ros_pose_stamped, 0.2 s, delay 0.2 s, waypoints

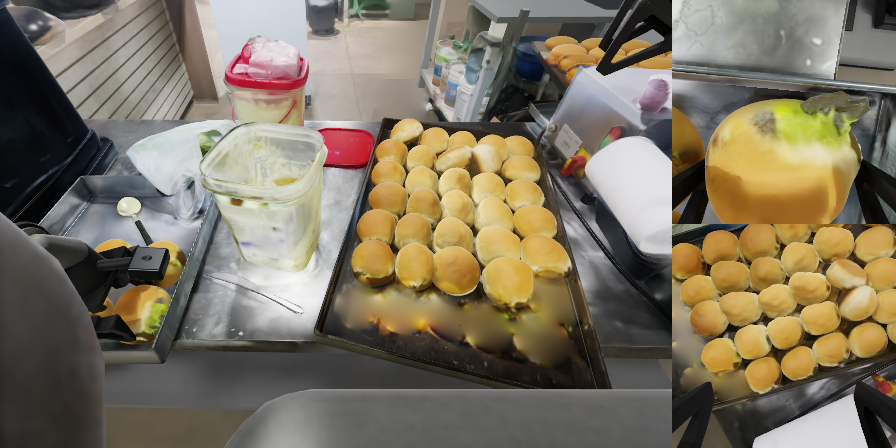R 525 -292 347, 22 36 -91, 86 -50 1, 89. L 331 373 37, 2 -26 -97, -100 -9 1, 87. Base. Camera 65 61 500, 70 0 -71, 0 -100 0
right_pose: {position: {x: 0.5247, y: -0.2922, z: 0.3475}, orientation: {x: -0.846, y: -0.488, z: -0.189, w: 0.104}}
right_gripper: {position: 0.0892}
left_pose: {position: {x: 0.3309, y: 0.3731, z: 0.0368}, orientation: {x: 0.734, y: -0.667, z: 0.095, w: 0.091}}
left_gripper: {position: 0.0874}
base: {forward: 0.0000, left: 0.0000, turn_left: 0.000}

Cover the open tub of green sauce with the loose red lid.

right_pose: {position: {x: 0.5328, y: -0.2734, z: 0.3377}, orientation: {x: -0.848, y: -0.486, z: -0.186, w: 0.106}}
right_gripper: {position: 0.0804}
left_pose: {position: {x: 0.3220, y: 0.3720, z: 0.0572}, orientation: {x: 0.733, y: -0.668, z: 0.094, w: 0.092}}
left_gripper: {position: 0.0881}
